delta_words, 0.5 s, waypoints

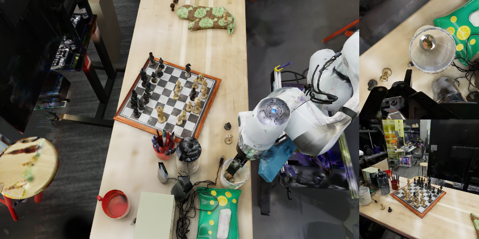R 190 878 294, -3 100 -1, -66 -3 -75, 85. Camera 1101, -1 89 46, 100 1 0

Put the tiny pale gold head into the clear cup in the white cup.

R right 1 up 1 ccw 1 tipright 2 open 3
